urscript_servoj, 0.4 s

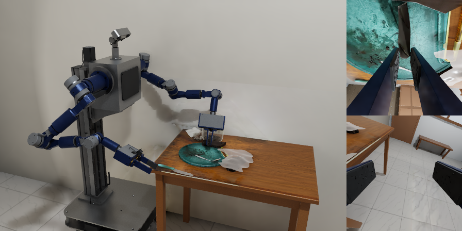R joints -137 68 119 -144 34 34 -14, 391 -396 123, 92 1 -38, 12 -96 26, 86. L joints 12 116 -144 -31 -146 -95 82, 548 100 62, 1 -42 -91, 99 10 -3, 16. Camera 947 -1614 875, -32 88 -34, 94 34 0
servoj([-2.3898, 1.1867, 2.0727, -2.5088, 0.5896, 0.5994, -0.2466]) # right
rq_move(0) # right
servoj([0.2027, 2.0190, -2.5208, -0.5449, -2.5554, -1.6539, 1.4341]) # left
rq_move(208) # left

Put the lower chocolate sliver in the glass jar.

servoj([0.0819, 2.1348, -2.3978, -0.8322, -2.4276, -1.9600, 1.0740]) # left
rq_move(219) # left
